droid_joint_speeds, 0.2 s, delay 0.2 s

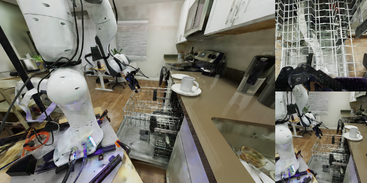R joints -2 3 32 -144 -59 137 -50, 447 148 -38, 37 -45 -81, -77 -64 0, 88. Camera 29 -418 304, 52 73 -45, 81 -58 0

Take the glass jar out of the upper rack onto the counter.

[0.25, 0.50, 0.01, 0.12, -0.49, -0.10, 0.72, 0.00]
